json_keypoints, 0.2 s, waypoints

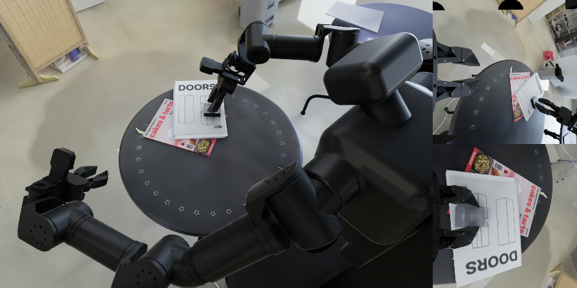R 580 -52 51, 28 31 -91, 74 -67 0, 46. L 538 445 140, 40 -58 -71, -88 -46 -12, 31. Camera -59 484 981, 43 -38 -82, -66 -75 0
{"right": {"points": [546.0, -89.0, 159.9, 554.9, -30.1, 50.5, 604.3, -74.5, 50.8]}, "left": {"points": [490.0, 514.4, 224.4, 515.8, 432.9, 136.4, 561.0, 456.5, 142.8]}}

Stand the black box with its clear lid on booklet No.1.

{"right": {"points": [546.1, -90.1, 160.8, 542.8, -18.0, 51.7, 618.9, -88.9, 52.2]}, "left": {"points": [490.0, 514.4, 224.5, 515.5, 432.8, 136.4, 561.3, 456.6, 142.9]}}
